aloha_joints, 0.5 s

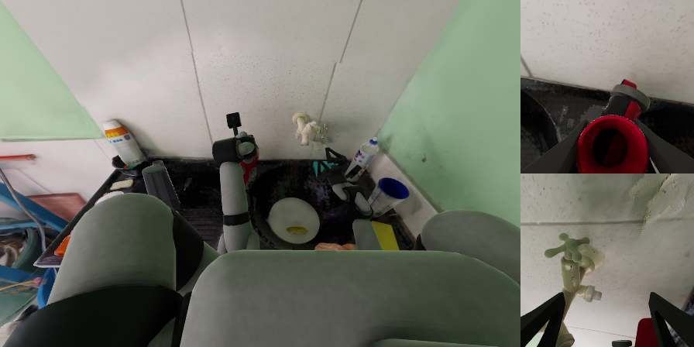R joints 23 14 9 -117 103 21 -8, 566 -205 179, 95 23 19, 17 8 -98, 74. L joints 12 -15 -11 -137 0 75 15, 573 120 222, 83 -1 -56, 10 -98 18, 39. Torso joints 682. Base. Camera 63 59 609, 69 -1 -73, 0 -100 1
[0.203, -0.266, -0.185, -2.397, -0.005, 1.312, 0.255, 0.43, 0.400, 0.242, 0.158, -2.045, 1.797, 0.361, -0.134, 0.83, 0.682, 0.000, 0.000, 0.000]

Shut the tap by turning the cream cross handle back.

[0.203, -0.266, -0.185, -2.397, -0.006, 1.312, 0.255, 0.00, 0.256, 0.359, 0.208, -1.930, 1.932, 0.596, -0.269, 0.85, 0.682, 0.000, 0.000, 0.001]
